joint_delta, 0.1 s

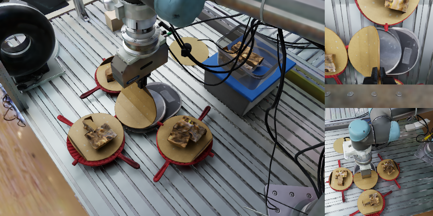R joints -1 -80 90 -100 -91 0, 557 103 141, 0 0 -100, 0 -100 0, 3. Camera 141 399 729, 44 -39 -81, -65 -76 2

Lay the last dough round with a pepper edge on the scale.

R488501516483500489497
